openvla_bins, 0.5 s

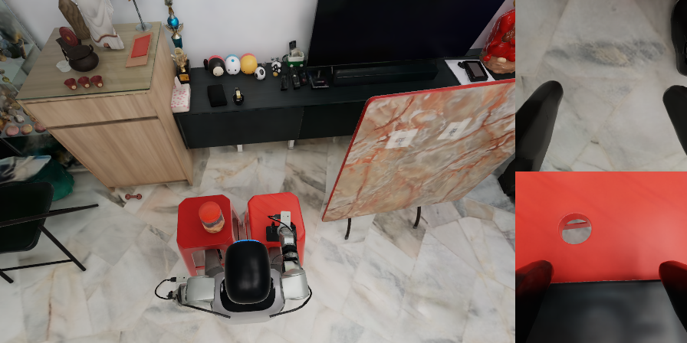R 123 261 1317, -1 -14 99, 100 0 1, 73. L -358 573 1243, -22 34 91, 97 4 22, 73. Camera 1289, 0 -54 -84

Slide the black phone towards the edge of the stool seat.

128 135 143 128 128 128 255 128 128 128 128 128 128 255
